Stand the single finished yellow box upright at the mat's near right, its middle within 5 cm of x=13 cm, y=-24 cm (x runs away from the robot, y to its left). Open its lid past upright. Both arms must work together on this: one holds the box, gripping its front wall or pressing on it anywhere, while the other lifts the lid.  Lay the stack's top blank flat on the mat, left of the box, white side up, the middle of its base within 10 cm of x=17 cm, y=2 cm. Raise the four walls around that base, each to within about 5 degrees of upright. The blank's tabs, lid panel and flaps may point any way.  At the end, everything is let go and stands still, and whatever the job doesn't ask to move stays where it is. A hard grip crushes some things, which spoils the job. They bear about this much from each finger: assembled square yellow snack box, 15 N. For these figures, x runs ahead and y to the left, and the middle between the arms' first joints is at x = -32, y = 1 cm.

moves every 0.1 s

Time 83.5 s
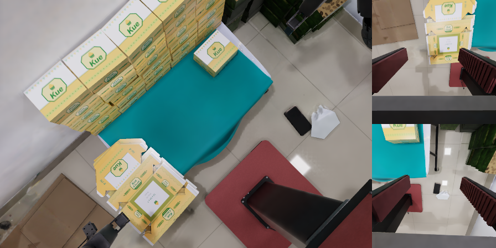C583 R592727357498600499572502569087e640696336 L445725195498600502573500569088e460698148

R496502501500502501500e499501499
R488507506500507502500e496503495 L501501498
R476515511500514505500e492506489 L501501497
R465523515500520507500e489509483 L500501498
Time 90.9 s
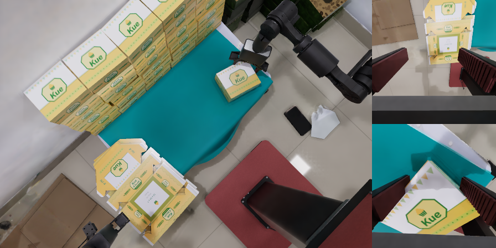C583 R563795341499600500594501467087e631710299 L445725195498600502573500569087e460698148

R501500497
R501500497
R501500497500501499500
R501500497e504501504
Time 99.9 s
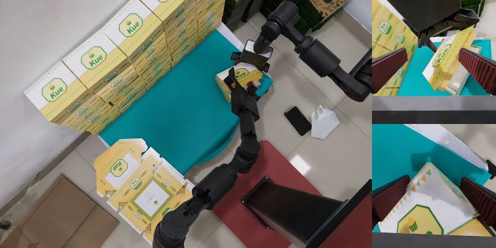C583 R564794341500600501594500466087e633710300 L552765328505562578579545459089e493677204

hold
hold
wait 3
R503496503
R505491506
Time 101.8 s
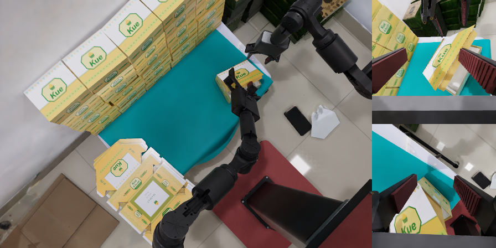C583 R575784349497600508596505473067e644713303 L552765328505562578580545459089e493677204

R513496501504496501493
R510498501503497501494
R509498498506493502492
R509497493510488504492
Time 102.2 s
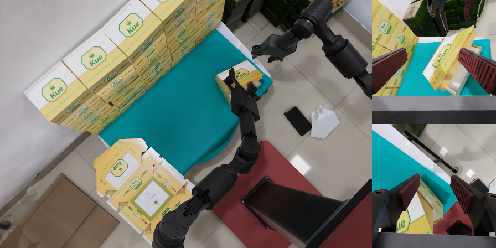C583 R579783348493599516598510483055e653715300 L552765328505562578580545459089e493677204

R510499489511488504485
R509500488510488503492
R507500490507491502495
R507500490507492503492
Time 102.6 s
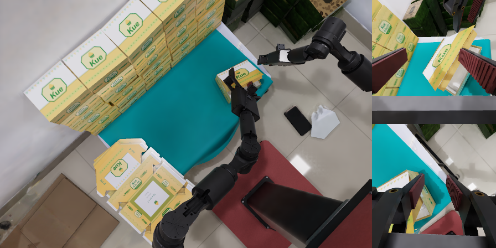C583 R581782344485595526599516500041e668715300 L552765328505562578580545459089e493677204

R507499490510490504492e553477561
R506500490508491502494e545457608
R513500496510485498492
R509497494511486501492
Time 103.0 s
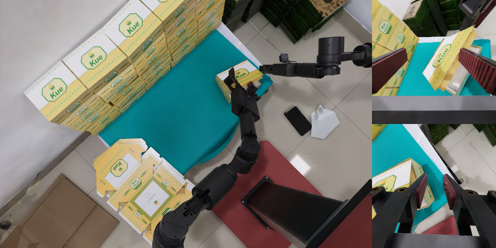C583 R582782338476591534597521512027e678698333 L552765328505562578580545459089e493677204

R510497500511486500494
R507497497510487501492e472456537
R505497491510488503492
R504498493509489502494
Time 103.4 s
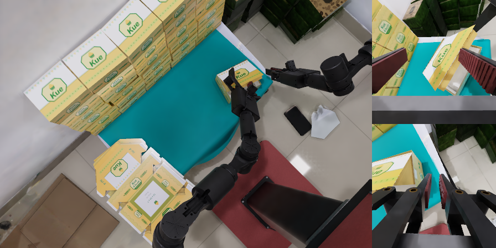C583 R586781335467585542593520531014e668679352 L552765328505562578580545459089e493677204

R503498491509489503494
R504498488510489503494e489500500
R503498490508491502500
R502499488507491503494
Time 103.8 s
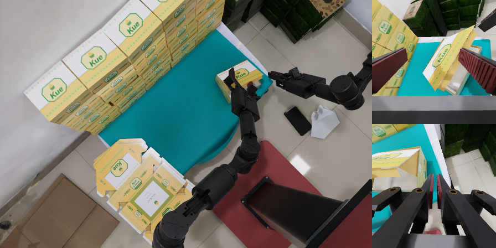C583 R587780331457577547587520546003e664679352 L552765328505562578580545459089e493677204

R502500486509489503494
R502500489507491502500e494506495
R501500488507491502500e491506495
R498499487510489503500
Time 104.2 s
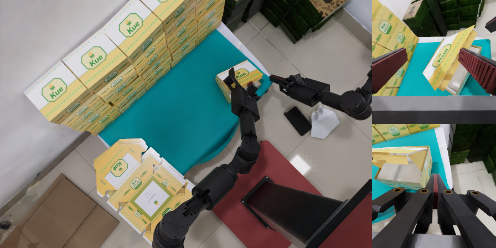C583 R587780327448569549579517559000e664683349 L552765328505562578580545459089e493677204

R499501487507491503500
R499501488507492503500
R497500487508491503500e492510492
R498500486507491502500e489508493
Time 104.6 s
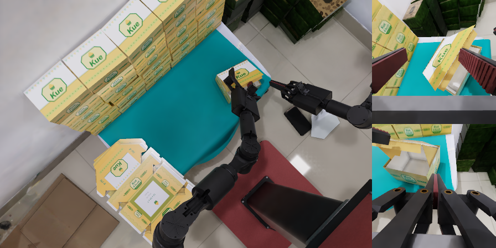C583 R587780322439562549570513571000e663687345 L552765328505562578580545459089e493677204

R494499489507491503500
R494500491507492503500
R494501491507493502500
R495501492506494502500
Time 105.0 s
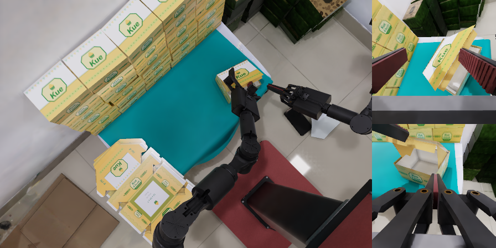C583 R584780318431554548561508579000e661690343 L552765328505562578580545459089e493677204

R494500495503495501500e491502498
R494500498502496501500e490499501
R492499500503497501500
R494500500502498501500
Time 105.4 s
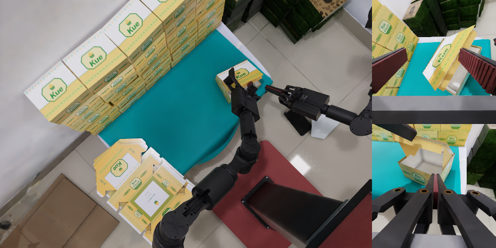C583 R582780318428551547557505582000e659691342 L552765328505562578580545459089e493677204

R494500500502498501500
R495500500
R495500499501499500500
R496500499501498500500
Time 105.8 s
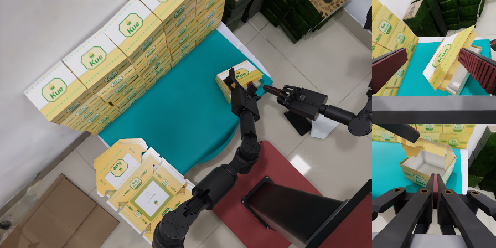C583 R580780318427550546555504583000e658691342 L552765328505562578580545459089e493677204

R496500500
R497500500501499501500
R497500500502499501500e492500499
R497500499e491500499
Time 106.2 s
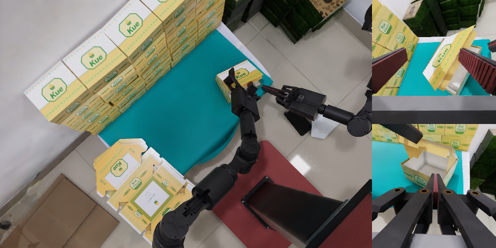C583 R579780317425548546554503584000e657691341 L552765328505562578580545459089e493677204

R496499499501499500500
R497500500
R497500500501499500500
R497500500501498501500
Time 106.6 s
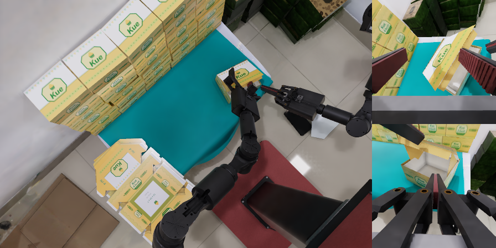C583 R577780317425548545553502585000e655691341 L552765328505562578580545459089e493677204

R498500500
R498500500
R497500499501499500500
R497500499
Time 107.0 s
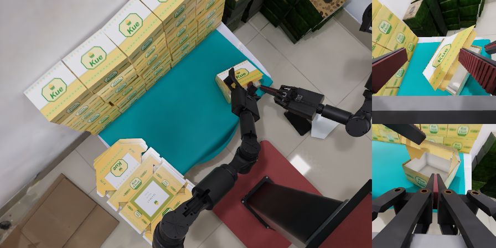C583 R577780317424547545552501586000e655691341 L552765328505562578580545459089e493677204

R498500500
hold
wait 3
R494501503 L500501498
R489502506 L499502496
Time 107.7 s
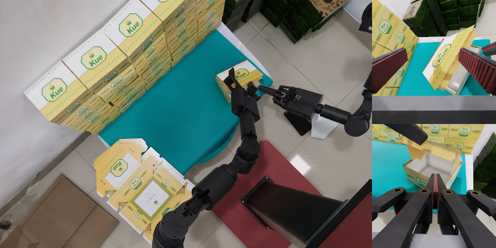C583 R575780318423547544551502586000e654691341 L552765327505562578580545459089e493677204

R488503507 L498503495
R487503507 L498503495
R492501504 L499502497
R493502504 L498503495
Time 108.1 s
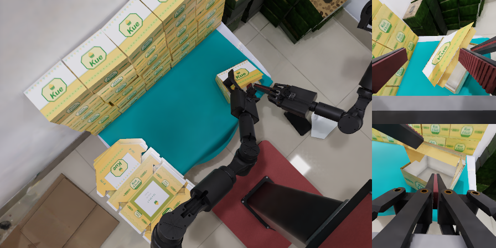C583 R571781320423547544551501586000e652690342 L552765326505562578579545459089e491678203

R493506504 L497504492
R493507503 L496505491
R494507502 L496506490
R496506502 L496506491
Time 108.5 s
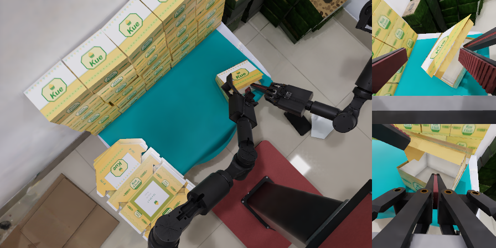C583 R568784321424547544550501586000e652690341 L550767322505562578579545459089e489679202

R498504502 L496506491e497501498
R499504502 L497507493e499501499
R499504502 L499508494
R499504502 L499509496
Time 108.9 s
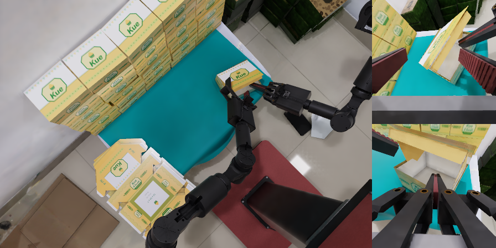C583 R567785322423546545551501586000e651691341 L550770320505562578580545459089e488680200

R499504502 L500510498
R500503501 L500510500
L500509502
L498507504
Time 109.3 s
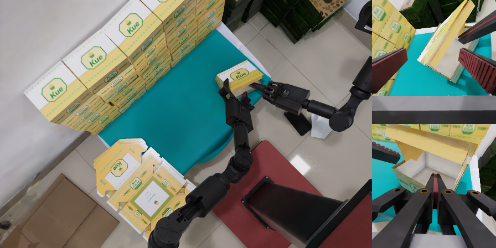C583 R567786323423546545551501586000e651691341 L548774320504562578580545460089e489682200

L497505507
L496505508
L496504509
L496503509
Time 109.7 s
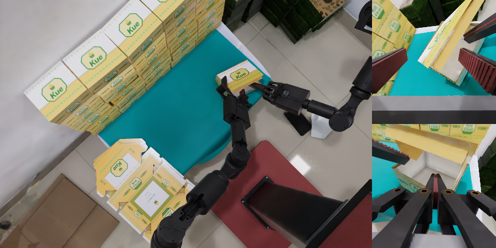C583 R567786323423546545551501586000e651691341 L547776323505562578579545459089e491682200

L496503509
L496498509
L496492508
L496488508
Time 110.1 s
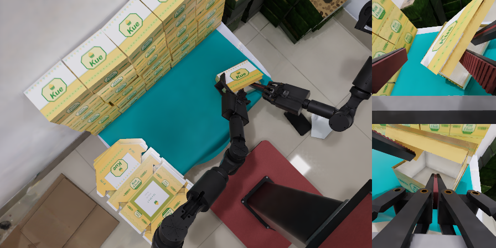C583 R567786323423546545551501586000e651691341 L545775326505562578580545459089e492681201

L497488507
L496488507
L496488508
L496489508e500489508
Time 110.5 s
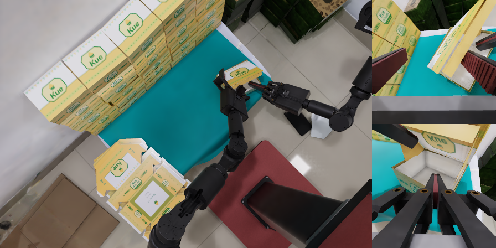C583 R567786323423546545551501586000e651691341 L544770329505562578580545459089e490678203

L496489509
L496489509
L495490510
L495491510
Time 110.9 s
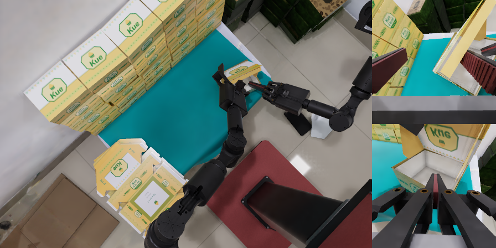C583 R567786323423546545551501586000e651691341 L543766333505562578580545459089e490674206

L494492511
L494492511
L494493511
L494494511
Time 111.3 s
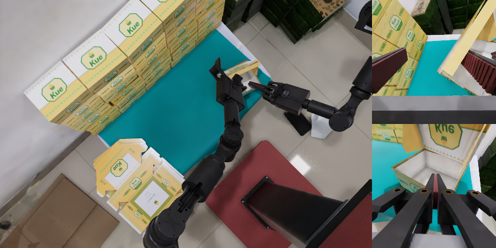C583 R567786323423546545551501586000e651691341 L539764337505562578580545459089e490671207

L494495512
L495495512
L494496512
L495497512
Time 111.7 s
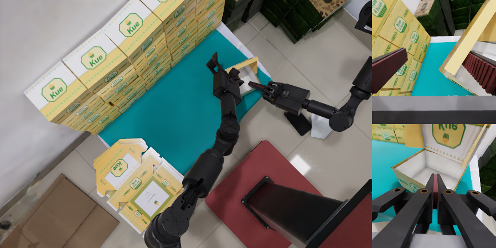C583 R567786323423546545551501586000e651691341 L537762342504562578580545459089e492669209

L497498507
L498499506
L496500508
L496500508
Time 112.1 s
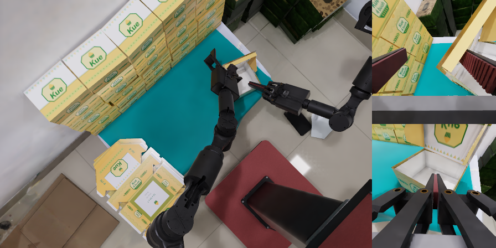C583 R567786323423546545551501586000e651691341 L535762345504562578580545459089e495669210

L497500507
L497500507
L497500507
L498500505
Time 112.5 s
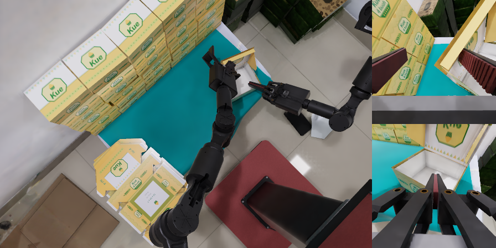C583 R567786323423546545551501586000e651691341 L534762348504563578580545459089e497669210

L498501505
L498501505
L499501504
L499500504
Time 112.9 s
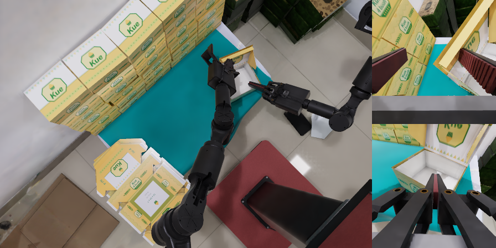C583 R567786323423546545551501586000e651691341 L533763350504563578580545459089e500669211

L499501503
L499500503
L499500502e506496503
L499501502
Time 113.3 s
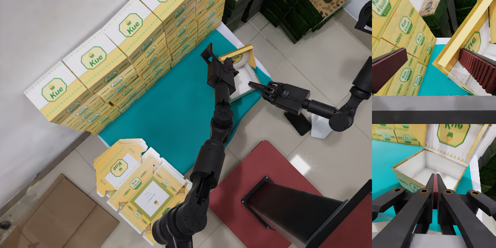C583 R567786323423546545551501586000e651691341 L532763351505563578580545460089e501668212

L499500503
L498500503
L500501502
L500501502
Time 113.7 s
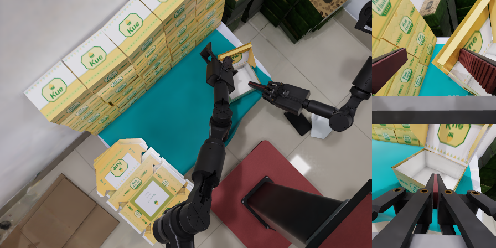C583 R567786323423546545551501586000e651691341 L531763352504563578580545459089e503668212

L499501502
L499500502
L499500502
L500501502
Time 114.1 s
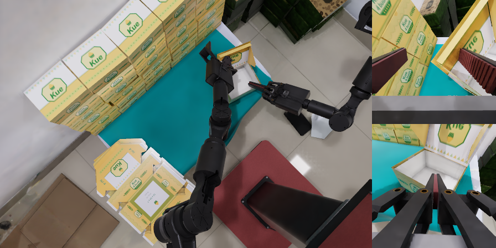C583 R567786323423546545551501586000e651691341 L531764352504563578580545459089e505668212

L500501502
L500501502
hold
hold
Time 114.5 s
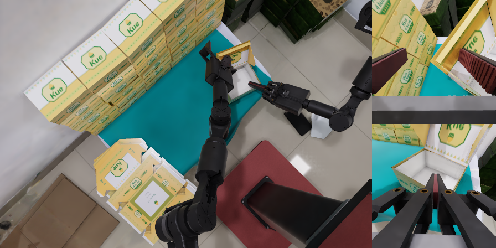C583 R567786323423546545551501586000e651691341 L531764353504563578580545459089e506668212

hold
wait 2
L499496496500499501494
R500499500 L499492491500499500494
L499490489500500500495
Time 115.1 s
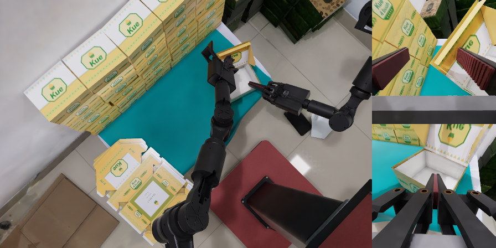C583 R567786323423546545551501586000e651691341 L532761351504562578580545460083e501667212

L498489490
R500499500 L498490490
L498493493
R502495499 L498493493500500499460
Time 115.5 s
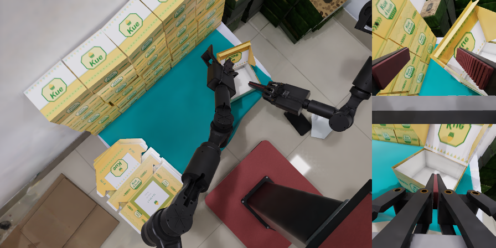C583 R567786323423546545551501586000e651691341 L532759347504563578579545459078e493665211

R504490497 L498491490500500499460
R505489497 L497490490500499500460
R505489497 L498490490500499500477
R505489497 L499490490
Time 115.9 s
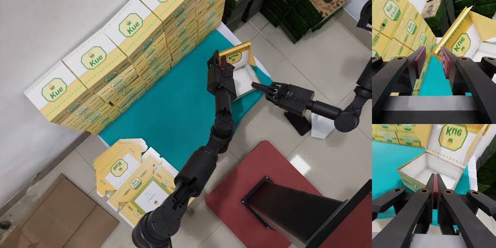C583 R569782321424547544551501586000e652690342 L531755342504563578580545460028e487662210

R503492498 L498493493
R503494498 L498497497
R504495498
R503495498
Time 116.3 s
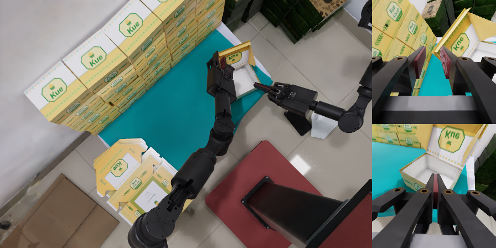C583 R571780320424547545551501586000e653689343 L531753341504563578580545460028e484661210

R503495499
R503496499
R502496499
R502497499
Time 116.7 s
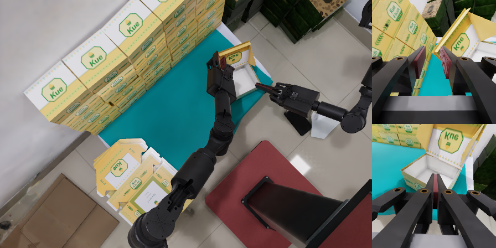C583 R572779320424547545551501586000e653689343 L531753341504563578580545460028e484661210

R502497499
R502497499
R501497499
R501497499
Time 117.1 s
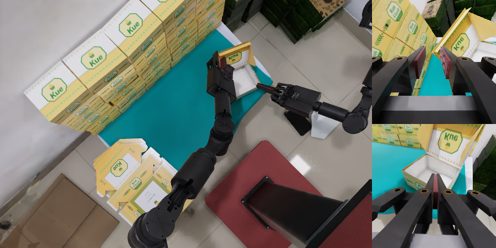C583 R573778319424547545551501586000e653689343 L531753341504563578580545460028e484661210

R501497499
R501497500
R501497500
R501497499
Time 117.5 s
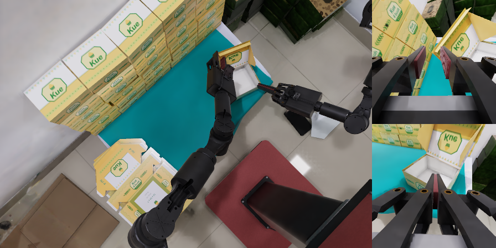C583 R574778319424547545551501586000e653689343 L531753341504563578580545460028e484661210

R501497499e494499500
R501497500e494499500
R500497499
R501498499
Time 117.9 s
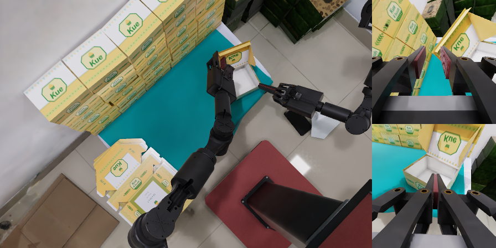C583 R575777319424547545551501586000e652689343 L531753341504563578580545460028e484661210

R501498499
hold
hold
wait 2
L501502498500501500500e498502498
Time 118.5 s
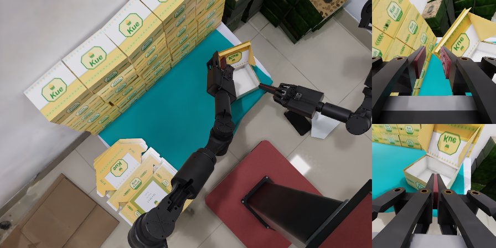C583 R575777319424547545551501586000e652689343 L531753341504563578580545460028e484662209

L503508493499504500500e493508494
L504516485499507499500e486517486
L504523477499510498500e479526477
L501526471500512499500e475532468
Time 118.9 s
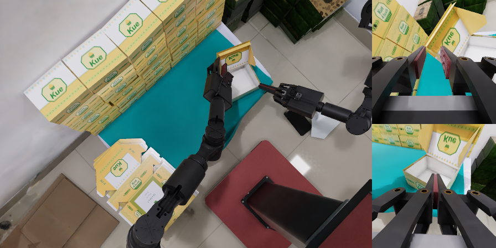C583 R575777319424547545551501586000e652689343 L533758335514563577574545450028e477669202

L496526465502513499500e472537459
L487526458503514500500e470540448
L475525453505514502500e469539438
L464522448508513505500e472536430
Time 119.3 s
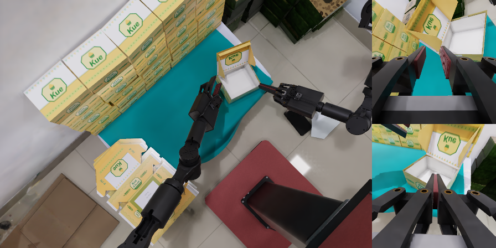C583 R575777319424547545551501586000e652689343 L528767318529557577559552438028e466684181

L452522439509513509500e474532420
L442522431510513513500e477524413
L436520424509511515500e482515409
L433518417508511518500e486505409
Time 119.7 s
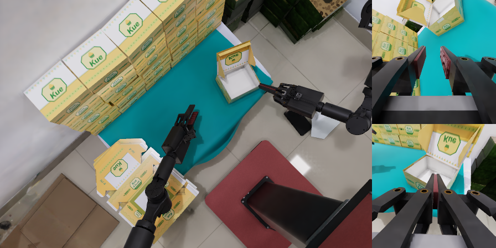C583 R575777319424547545551501586000e652689343 L505774291533552579533572439028e457692146

L432520408508515524500e491496409
L435519403506515525500e495487415
L442515404503514524500e497480423
L449514406500515523500e500475432
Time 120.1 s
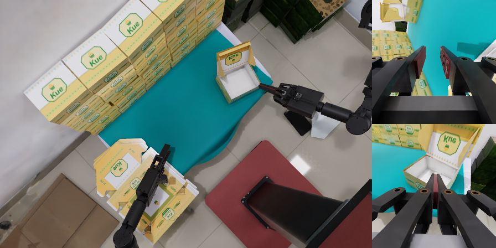C583 R575777319424547545551501586000e652689343 L481780252532557576490581443028e455688113

L457511412499516521500e501473443
L464508421498515519500e502473453
L472506434498512515500e502475463
L481503452498509511500e502481475
